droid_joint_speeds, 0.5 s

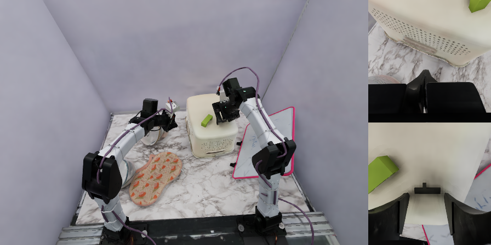R joints 13 120 132 -74 -1 -2, 452 -203 216, 45 13 -89, 25 -97 -1, 62. L joints -21 109 94 -21 35 21, 460 52 196, 42 -76 -49, -87 -49 2, 0. Camera -66 15 822, 65 -1 -76, -5 -100 -3

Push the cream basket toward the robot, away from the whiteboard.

[-0.39, -0.50, -0.78, 0.80, -0.61, -0.57, 0.53, -0.02, 0.03, 0.01, 0.03, -0.01, -0.01, 1.00]
